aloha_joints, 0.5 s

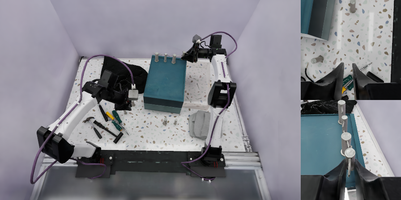R joints -5 140 137 -42 -75 -48, 567 -193 220, 27 95 -18, 96 -25 8, 13. L joints -26 75 71 -59 39 53, 220 106 207, 4 -72 -69, -100 -4 -2, 13. Camera -184 -15 979, 50 2 -87, 2 -100 -1
[-0.449, 1.313, 1.236, -1.023, 0.679, 0.920, 0.15, -0.080, 2.449, 2.394, -0.727, -1.303, -0.844, 0.16]

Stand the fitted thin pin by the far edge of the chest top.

[-0.449, 1.321, 1.224, -1.026, 0.682, 0.905, 0.15, -0.083, 2.505, 2.433, -0.812, -1.304, -0.860, 0.00]
